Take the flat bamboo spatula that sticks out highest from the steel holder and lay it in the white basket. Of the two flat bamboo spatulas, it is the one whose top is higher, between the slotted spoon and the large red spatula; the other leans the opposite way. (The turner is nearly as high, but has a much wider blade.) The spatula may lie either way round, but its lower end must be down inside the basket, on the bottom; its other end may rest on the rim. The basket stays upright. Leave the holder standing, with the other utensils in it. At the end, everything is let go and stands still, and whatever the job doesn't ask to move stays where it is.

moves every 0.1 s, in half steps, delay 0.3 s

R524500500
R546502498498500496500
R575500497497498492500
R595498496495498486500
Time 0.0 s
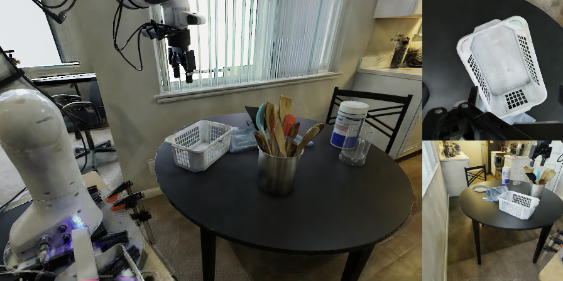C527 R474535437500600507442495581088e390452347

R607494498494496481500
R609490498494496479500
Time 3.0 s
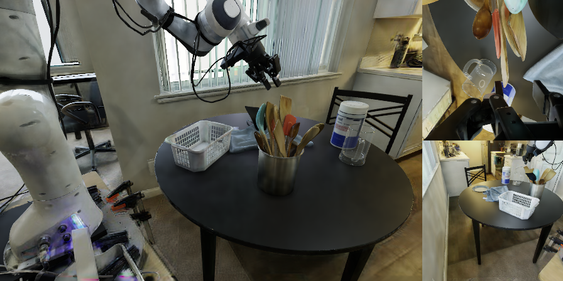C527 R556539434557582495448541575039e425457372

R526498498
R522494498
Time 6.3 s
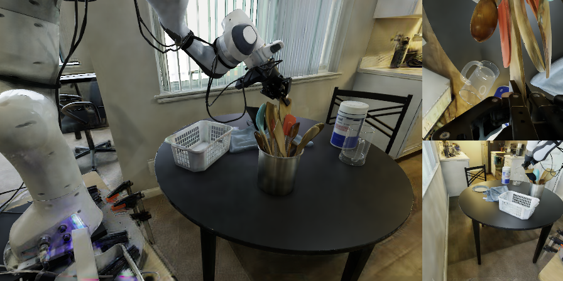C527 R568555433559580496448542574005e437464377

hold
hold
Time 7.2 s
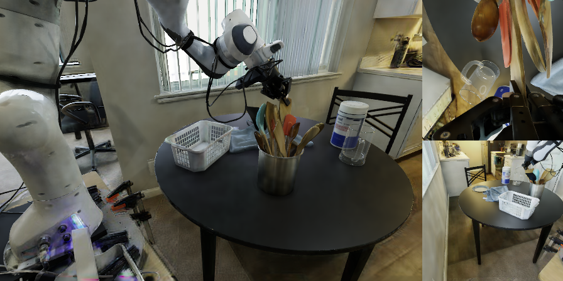C527 R569555433559580496448543574004e437464377

R501488508
R503476516
R504460526
R505446535
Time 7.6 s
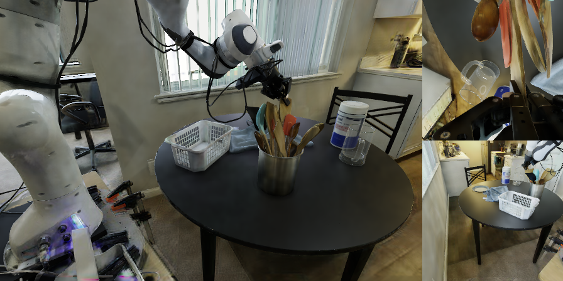C527 R569555433559580495448543574004e437464377

R501442538
R499442538
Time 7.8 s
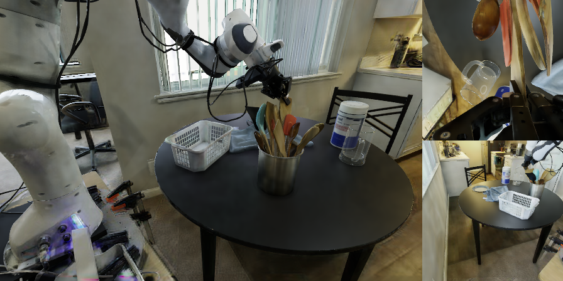C527 R569554434560580495448544574004e437464378

R497442538
R495442538502498504496
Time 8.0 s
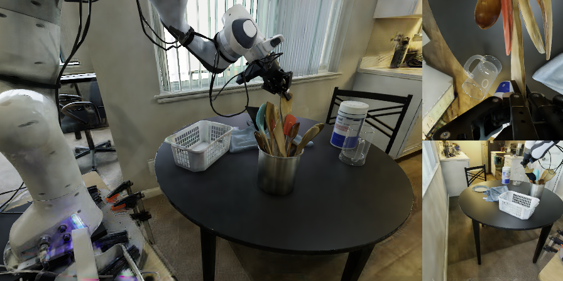C527 R570549436561579494449544574004e437464378

R495442538501498506496
R494444540501496506496
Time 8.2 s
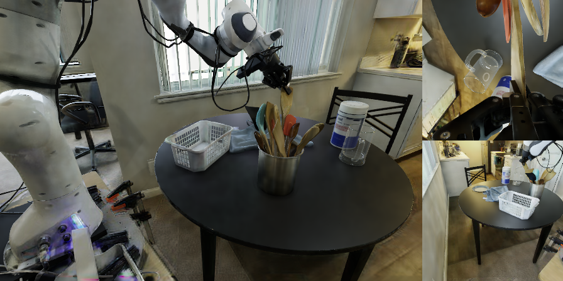C527 R571545439561579494450545574004e437464379

R498444542503496506496
R500444542504496504496
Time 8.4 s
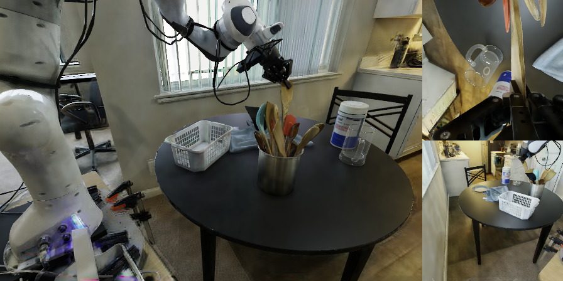C527 R571540442561579494450545574004e436464379

R502446542502496504496
R502446544502496504496
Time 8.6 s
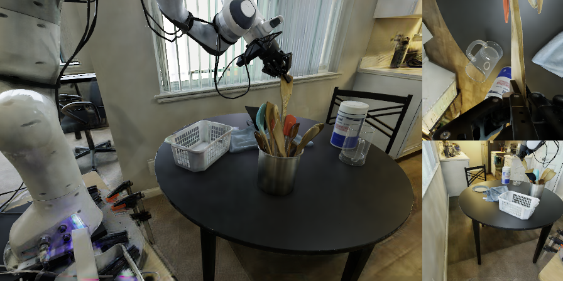C527 R571535445561579494450544574004e436464380

R504446549502494504496
R504442551502494504496
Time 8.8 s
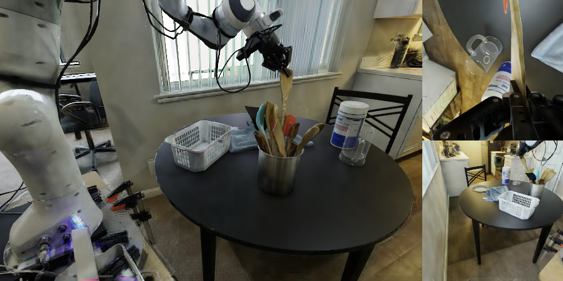C527 R571530447562579494450544575004e436464380

R505440551501494506496
R507436553503496506496
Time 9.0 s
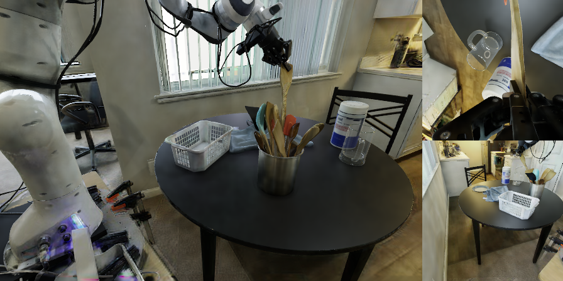C527 R571526450562578494451545575004e436465381

R507432555504494504496
R507428557504494502496
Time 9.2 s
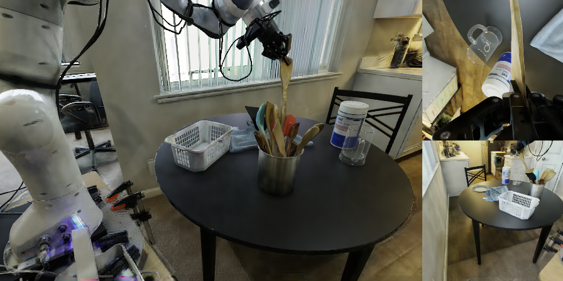C527 R571521453562578495451545575004e437465383

R501426554504492500496
R496422550504492500496
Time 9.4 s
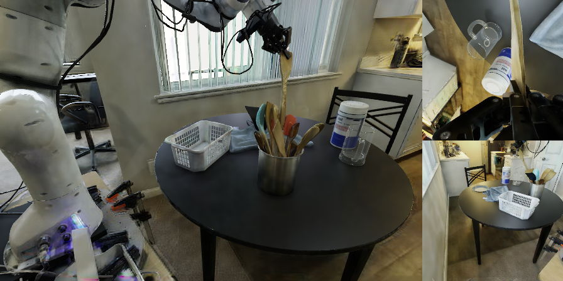C527 R572516457562578495451544575004e438467384

R488418539504492500496
R483416531502494500496
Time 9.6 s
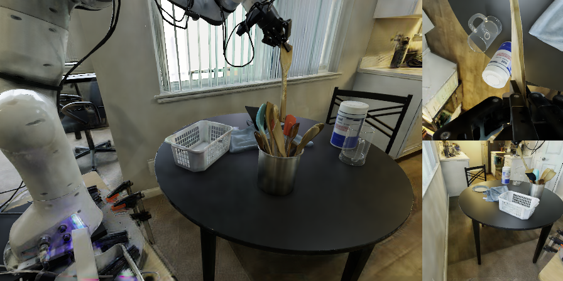C527 R572510460563577495451545575004e438468386

R476416522500494500496
R468418517498496500496
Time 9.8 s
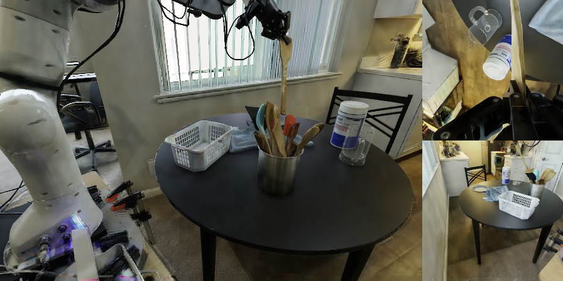C527 R572503463565576496451545575004e439469387

R457424510494498499496
R447430503492500497496
